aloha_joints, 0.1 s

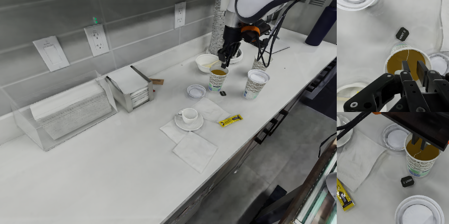R joints -2 13 2 -109 -2 122 -2, 603 -9 154, -2 0 -100, -6 100 0, 18. Camera 254 612 569, 52 -43 -74, -64 -77 0
[-0.041, 0.235, 0.030, -1.907, -0.027, 2.121, -0.040, 0.20]

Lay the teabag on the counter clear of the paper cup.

[-0.046, 0.270, 0.027, -1.956, -0.023, 2.225, -0.048, 0.21]
